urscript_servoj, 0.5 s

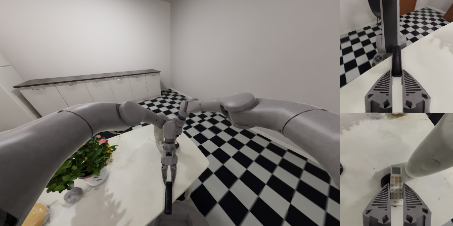R joints 36 -8 -122 -45 49 -8 58, 582 23 60, -7 34 -94, 98 21 0, 45. L joints -35 -4 149 -47 -36 -63 -60, 306 31 20, -55 2 -84, 3 100 0, 34. Base. Camera 49 24 678, 84 0 -54, 0 -100 0
servoj([0.6200, -0.1426, -2.1279, -0.7783, 0.8469, -0.1483, 1.0182]) # right
rq_move(159) # right
servoj([-0.6131, -0.0618, 2.6020, -0.8121, -0.6290, -1.1009, -1.0494]) # left
rq_move(182) # left
set_base([0.000, 0.000, 0.0000])

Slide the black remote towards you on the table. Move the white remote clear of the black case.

servoj([0.6598, -0.2186, -2.1406, -0.9205, 0.8749, -0.2121, 0.9541]) # right
rq_move(181) # right
servoj([-0.6457, -0.0384, 2.6093, -0.8652, -0.6304, -1.0620, -1.0227]) # left
rq_move(204) # left
set_base([0.000, 0.000, 0.0005])
